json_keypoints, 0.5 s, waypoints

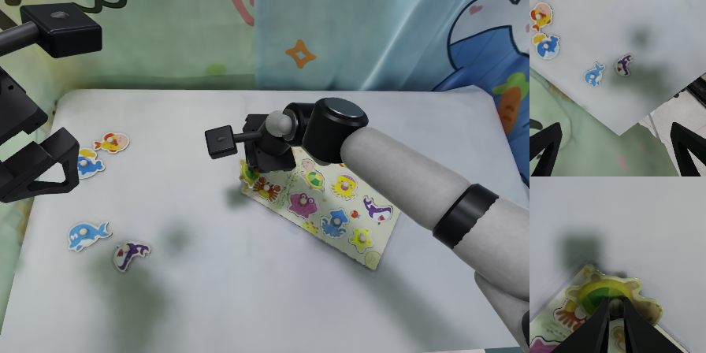R 497 -70 61, -3 33 -94, 98 19 4, 11. L 398 148 316, -2 -3 -100, -69 -72 3, 89. Camera 251 -48 607, 37 -7 -93, -5 -100 6
{"right": {"points": [500.4, -109.7, 174.5, 481.7, -73.3, 60.7, 511.9, -67.3, 61.8]}, "left": {"points": [399.4, 151.2, 435.8, 359.7, 108.7, 317.5, 435.4, 187.2, 314.2]}}

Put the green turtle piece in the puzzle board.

{"right": {"points": [515.3, -184.7, 172.9, 495.5, -154.6, 58.0, 513.9, -146.6, 58.7]}}
